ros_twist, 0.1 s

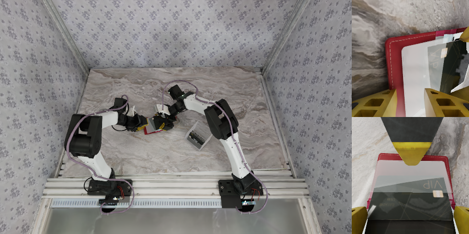R 343 89 30, -24 75 -62, 95 30 0, 84. L 319 167 21, 19 -63 -75, 21 -72 66, 24. Camera -167 -1 955, 50 0 -87, 0 -100 0

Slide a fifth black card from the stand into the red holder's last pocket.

right_twist: {linear: {x: -0.004, y: 0.000, z: 0.000}, angular: {x: 0.00, y: 0.00, z: 0.00}}
right_gripper: {position: 0.082}
left_twist: {linear: {x: 0.000, y: 0.004, z: 0.000}, angular: {x: 0.00, y: 0.00, z: 0.00}}
left_gripper: {position: 0.023}
